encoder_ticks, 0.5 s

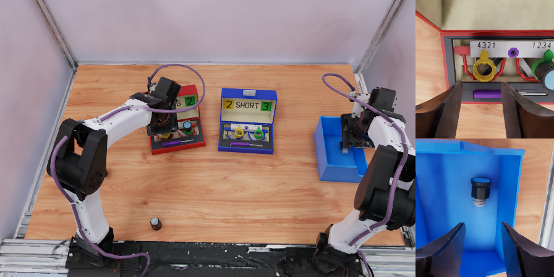R joints -20 93 62 -32 -4 -19, 337 -433 81, 46 -10 -88, -2 -99 10, 44. L joints -25 107 76 -35 -18 -31, 388 167 68, 49 11 -87, 19 -98 -2, 45. Camera -184 -10 942, 53 3 -85, 3 -100 -2
1817,3108,2758,1687,2000,1834,44,1761,3261,2908,1655,1841,1693,45

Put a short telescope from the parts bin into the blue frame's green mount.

1817,3108,2758,1687,2000,1834,45,1762,3247,2918,1641,1836,1681,45
